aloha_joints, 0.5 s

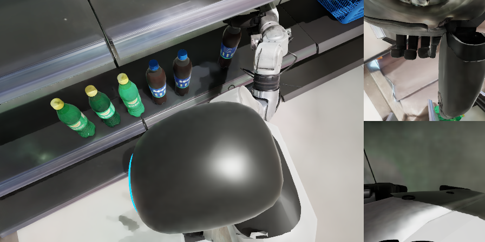R joints 7 -14 -124 -27 1 69 25, -138 -525 284, 61 -77 -15, -79 -62 -3, 61, tips -47 64 198, -47 142 205, -40 77 130, -64 82 125, -80 90 121. L joints -8 25 -13 9 0 -22 46, 310 195 156, 84 -52 -15, 54 81 24, 104, tips 6 43 197, 11 170 209, 21 89 128, 40 92 130, 61 100 128. Camera 114 28 785, -6 -38 -92, -99 14 0
[-0.139, 0.429, -0.229, 0.150, 0.007, -0.376, 0.802, 1.00, 0.006, 0.043, 0.197, 0.011, 0.170, 0.209, 0.021, 0.089, 0.128, 0.040, 0.092, 0.130, 0.061, 0.100, 0.128, 0.130, -0.238, -2.171, -0.468, 0.022, 1.203, 0.430, 0.59, -0.047, 0.064, 0.198, -0.047, 0.142, 0.205, -0.040, 0.077, 0.130, -0.064, 0.082, 0.125, -0.080, 0.090, 0.121]

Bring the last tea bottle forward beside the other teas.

[-0.139, 0.429, -0.229, 0.150, 0.007, -0.376, 0.802, 1.00, 0.006, 0.043, 0.197, 0.011, 0.170, 0.209, 0.021, 0.089, 0.128, 0.040, 0.092, 0.130, 0.061, 0.100, 0.128, 0.127, -0.238, -2.172, -0.469, -0.002, 1.207, 0.419, 0.65, -0.046, 0.065, 0.198, -0.047, 0.141, 0.205, -0.040, 0.077, 0.130, -0.064, 0.082, 0.125, -0.080, 0.090, 0.121]
